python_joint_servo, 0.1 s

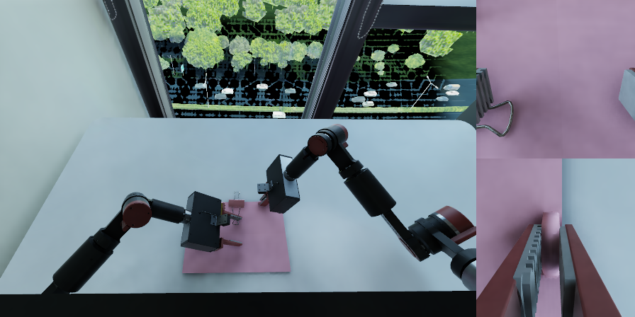R joints 143 -86 -129 -67 51 97 -51, 446 -87 23, 0 34 -94, 100 -1 0, 9. L joints -90 -91 132 -105 -41 69 51, 350 1 26, -1 -82 -57, -100 1 1, 70. Torso joints 521. Base. Head 0 52. Camera 109 3 684, 61 -1 -79, -1 -100 1
right.servo_j([2.504, -1.500, -2.249, -1.166, 0.882, 1.686, -0.887])
right.gripper.move(0.009)
left.servo_j([-1.564, -1.587, 2.297, -1.839, -0.714, 1.208, 0.887])
left.gripper.move(0.070)
torso.move(0.521)
base.move(0.000, 0.000, 0.000)
head.move(0.000, 0.907)

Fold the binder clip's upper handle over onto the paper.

right.gripper.move(0.031)
left.servo_j([-1.573, -1.580, 2.292, -1.855, -0.720, 1.221, 0.881])
head.move(0.000, 0.905)
